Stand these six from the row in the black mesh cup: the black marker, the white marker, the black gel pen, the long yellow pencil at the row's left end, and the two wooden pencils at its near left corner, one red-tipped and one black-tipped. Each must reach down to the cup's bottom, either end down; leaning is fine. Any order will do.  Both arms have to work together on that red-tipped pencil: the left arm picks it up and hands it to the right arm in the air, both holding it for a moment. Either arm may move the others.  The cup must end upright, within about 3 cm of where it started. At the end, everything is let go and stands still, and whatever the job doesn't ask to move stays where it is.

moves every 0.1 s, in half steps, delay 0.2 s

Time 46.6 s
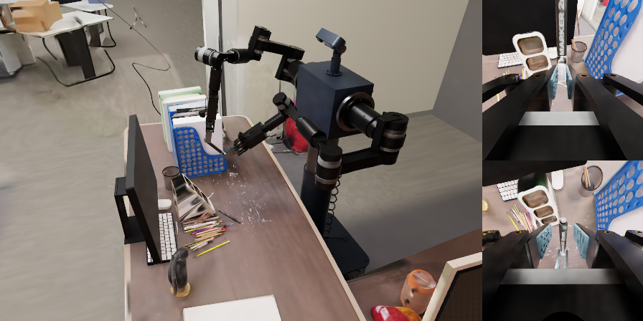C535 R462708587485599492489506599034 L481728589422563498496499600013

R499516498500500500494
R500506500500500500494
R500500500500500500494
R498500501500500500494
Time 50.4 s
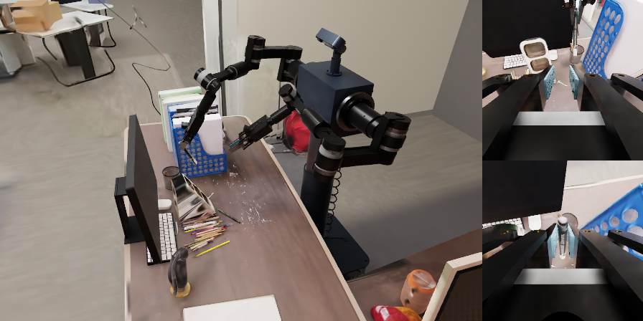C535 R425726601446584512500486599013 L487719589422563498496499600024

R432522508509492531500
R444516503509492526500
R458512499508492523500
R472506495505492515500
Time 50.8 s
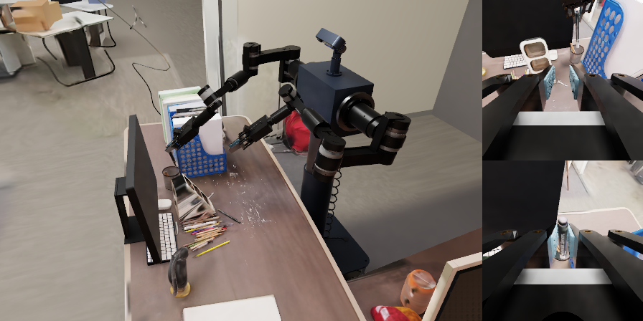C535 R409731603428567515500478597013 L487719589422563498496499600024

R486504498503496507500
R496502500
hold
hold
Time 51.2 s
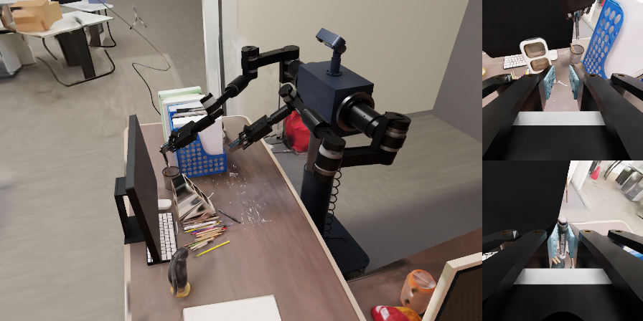C535 R405732603422561515498475597013 L487719589422563498496499600024

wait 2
L495506493499498498500
L482530473500494489500
L468560448501490478500
L461586427503488468500
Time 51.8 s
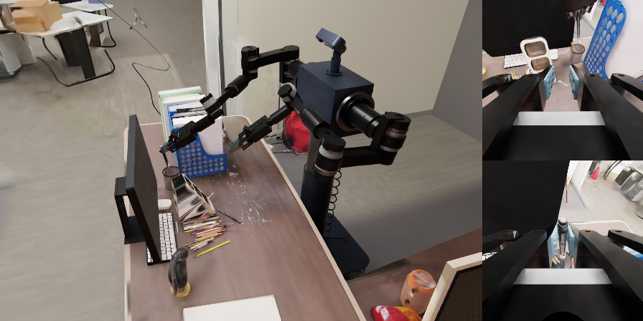C535 R405732603422561515498475597013 L485722587424565496494500600024

L460610410507486462500
L465626397511484460500
L476632390513484459500
L486632390516484462500
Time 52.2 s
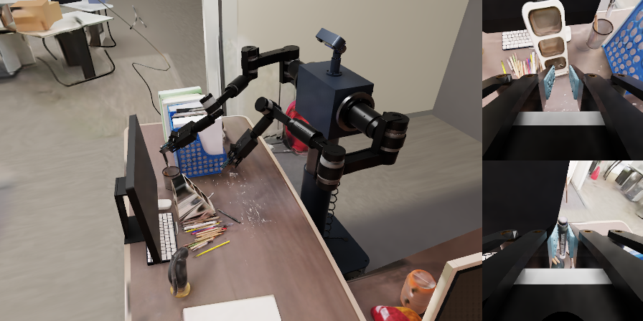C535 R405732603422561515498475597013 L477745568445583493485499599024

L497626394517484469500
L504608406514486476500
L508582429510488483500
L507550457506494489500
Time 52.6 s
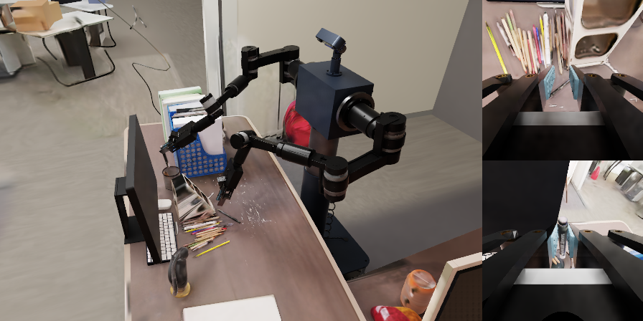C535 R405732603422561515498475597013 L476771546467594498474493596024

L504520485
hold
hold
hold
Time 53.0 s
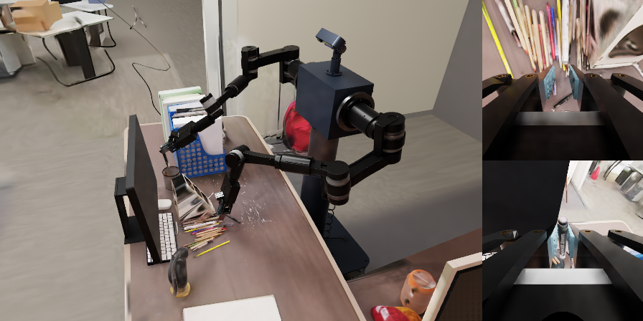C535 R405732603422561515498475597013 L477777540472596500471492595024

hold
R501508502 L489504500
R500516504 L479508498
R501518506 L476508500
R502518504 L477510502
R500520504 L478510501
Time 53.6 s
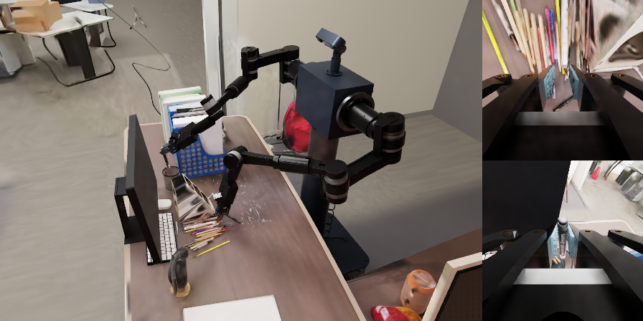C535 R405734603422561514498475597013 L473779540472596500471492595024

R502520505 L478508501
R502518505 L477508502
R500518504 L477510502
R500518504 L487514501
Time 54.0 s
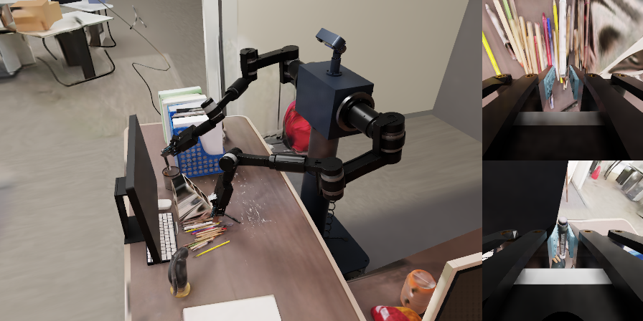C535 R406738604422561514498475597013 L468781539472596500471492595024

R502518505 L497516503
R502518505 L501516502
R502520504 L500516500
R502520504 L500514500500500500495
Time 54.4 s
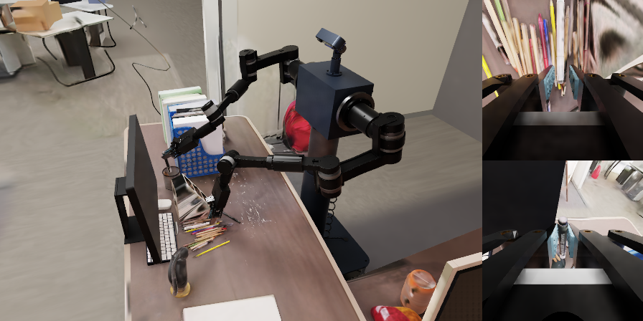C535 R406742605422561514498475597013 L467784540472596500471491595024

R501518506 L501512502500500500495
R501518506 L500506500500500500494
R502518504 L500500500500500500494
R502518504 L500500500500500500495
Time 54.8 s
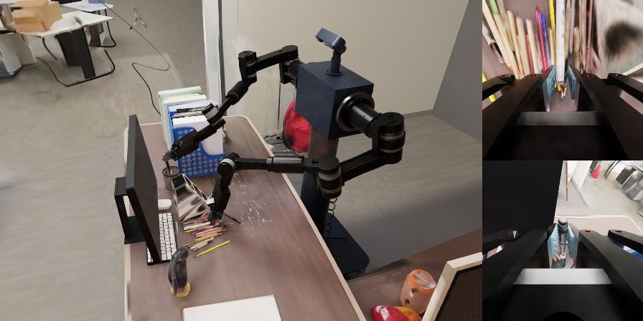C535 R406746606422561514498475597013 L467786540472596500470491595019

R502520505 L500500500500500500494
R501518506 L500500500500500500495
R500518504 L500500500500500500495
R502518504 L500488500500500500495
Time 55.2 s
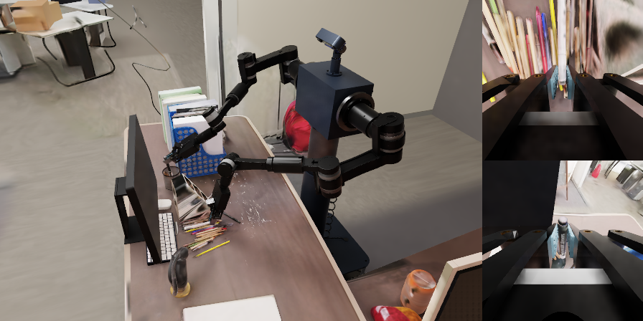C535 R406750607422561514498475597013 L467786540472596500470491595012

R502518505 L500478500500500500495
R502518505 L500476500500500500495
R502520504 L500474500500500500507
R502520504 L508478503501490508500
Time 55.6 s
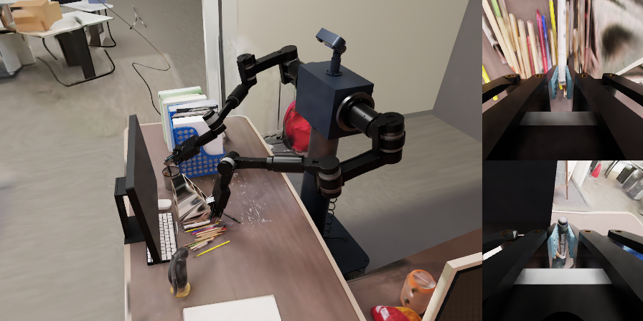C535 R407754608422561514498475597013 L467783540472596500471491595011

R502518504 L515484504501480517500
R499510503500500500517 L519486503500480520500
R501502502500500500517 L519486503502480519500
R500500500500500500513 L519486503501480517500
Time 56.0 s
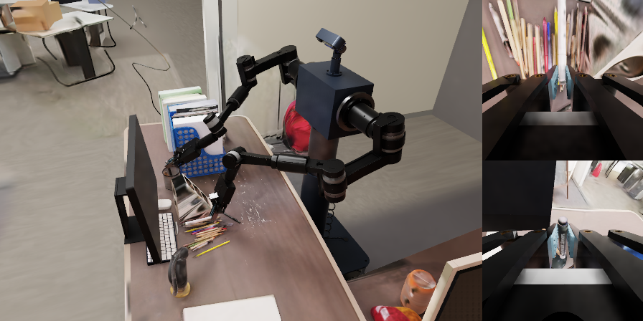C535 R407757608422561514498475597016 L469778542463593497460487591011

L519486503499482518500
L512492503500490511500
R506492499 L512490503500488511500
R511482500 L517486503501480517500
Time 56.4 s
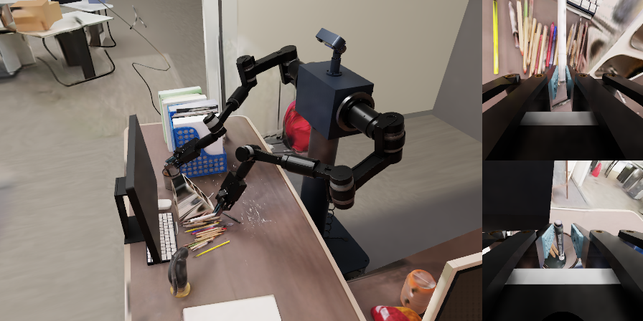C535 R407757609422561514498475597027 L473776543453588493451480585011

R512480497500500500511 L518486507499482518500
R508476499500500500511 L520486506501480517500
R510478498500500500509 L520484506502480519500
R511478500 L520484506500480520500
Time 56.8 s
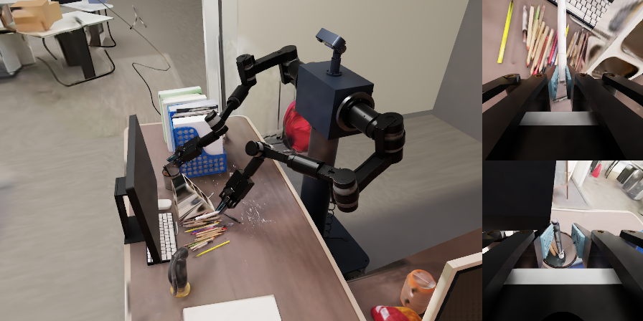C535 R409753608422561514498475597035 L476773544444581485440472575011

R511478500 L520486506499480518500
R510478498 L519486509501480517500
R505486498 L511492506500490511500
R500496500 L503498503
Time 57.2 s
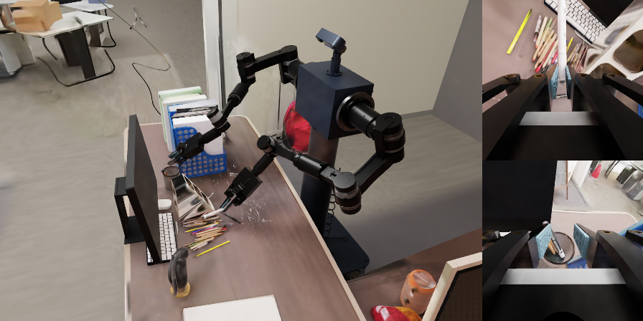C535 R412749608422561514498475597036 L481769544436573475433462564011

hold
hold
hold
hold
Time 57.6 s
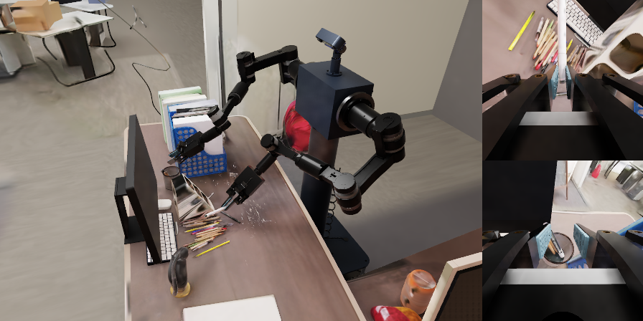C535 R412748608422561514498475597036 L481769545435572475433462564011

R502498499
R505494498497502497500
R509490496494504492500
R512484493493504488500
R517476488492504486500
R525470482488506483500
R531462475485506480500
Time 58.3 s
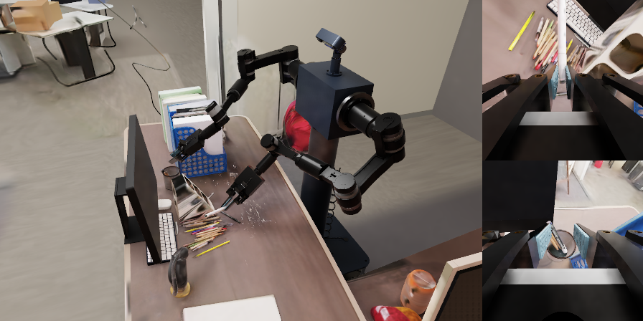C535 R415745606428568513499481598036 L481769545435572475433462564011

R538454468484504479500
R545444463483504477500
R552436455481502476500
R560430447478500475500
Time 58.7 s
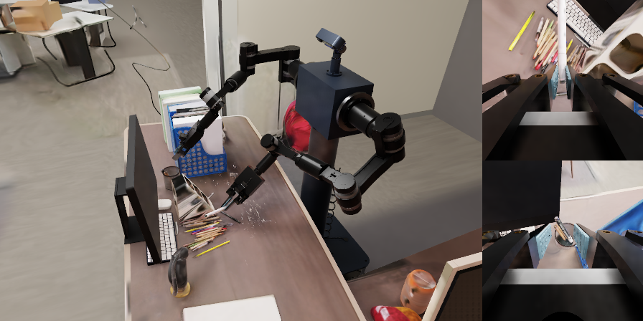C535 R422736600441580507502493600036 L481769545435572475433462564011

R564422443478498475500
R568416441477496477500
R572412440478494479500
R571410442478494479500
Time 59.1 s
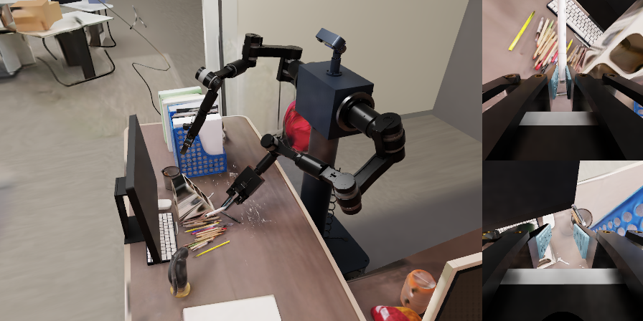C535 R437720588457590491500510600036 L481769545435572475433462564011

R571412447479492481500
R567416453482492484500
R559426461485492487500
R550438469487492490500
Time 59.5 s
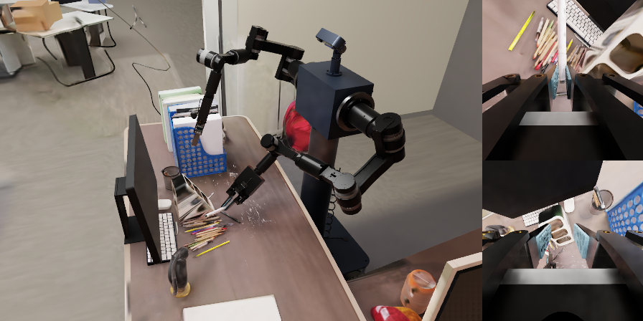C535 R452701576471593475498525597036 L481769545435572475433462564011

R538454477490494493500
R520472487496496495500
R507490497
hold
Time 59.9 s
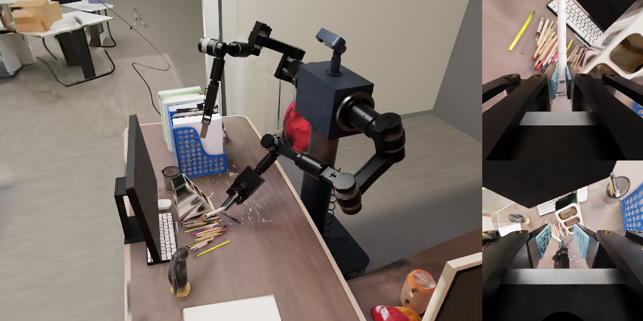C535 R459691571478592467495532595036 L481769545435572475433462564011

hold
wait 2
L497492503497502499500
L491472509492512501500
L485446515482524504500
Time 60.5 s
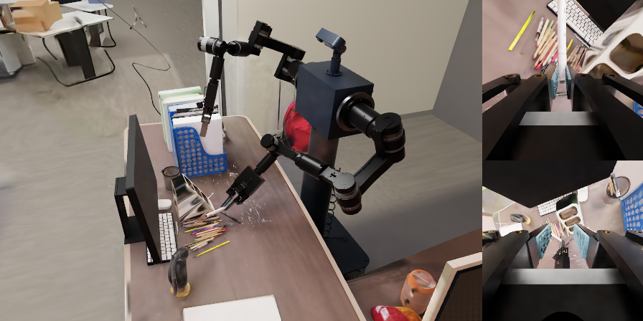C535 R460691571478592468495532595036 L481769545435572475434463565011

L482424523474534505500
L480408529468540507500
L483396531463542510500
L488392536457544512500
